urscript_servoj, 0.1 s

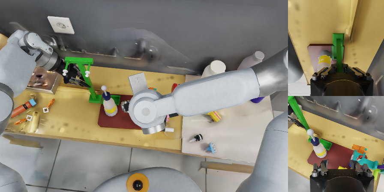R joints -140 -55 100 124 153 0 71, 450 -52 233, 50 5 -87, 9 -100 -1, 60. L joints -28 -73 108 -32 107 20 -78, 619 116 146, -16 -54 -82, 96 -29 0, 16. Camera 84 -4 991, 45 -10 -89, -23 -97 0
servoj([-2.4369, -0.9623, 1.7400, 2.1577, 2.6686, -0.0086, 1.2451]) # right
rq_move(104) # right
servoj([-0.4845, -1.2776, 1.8828, -0.5658, 1.8614, 0.3563, -1.3644]) # left
rq_move(215) # left

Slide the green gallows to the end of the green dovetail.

rq_move(103) # right
servoj([-0.4829, -1.2781, 1.8844, -0.5710, 1.8634, 0.3557, -1.3603]) # left
rq_move(255) # left
